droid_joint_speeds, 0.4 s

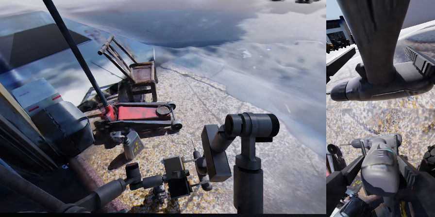R joints 124 -117 -95 -100 -28 126 87, 422 -152 357, 16 0 -99, -99 -4 -16, 53. L joints -106 -116 103 -26 -101 56 157, 440 -171 273, 19 -98 6, -94 -20 -27, 86. Torso joints 88. Base. Camera 145 -1 940, 71 2 -70, 1 -100 -2

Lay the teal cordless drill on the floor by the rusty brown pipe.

[0.01, 0.00, 0.00, 0.00, -0.01, 0.02, 0.00, 0.87, 0.06, 0.01, 0.00, -0.15, 0.09, -0.01, -0.10, 0.63, -0.005, 0.000, 0.000, 0.000]
